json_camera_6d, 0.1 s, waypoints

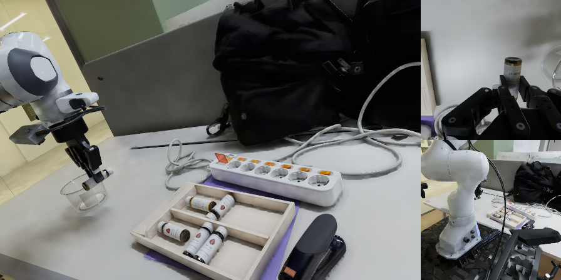R -291 93 656, 30 88 36, -76 -1 65, 23. Camera 351, -30 -88 -37
{"arm": {"position": [-0.291, 0.093, 0.656], "rotation": [-0.582, 0.472, -0.662, -0.756, -0.013, 0.655], "gripper": 0.023}}

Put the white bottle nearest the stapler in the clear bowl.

{"arm": {"position": [-0.318, 0.093, 0.679], "rotation": [-0.586, 0.470, -0.660, -0.753, -0.015, 0.658], "gripper": 0.000}}
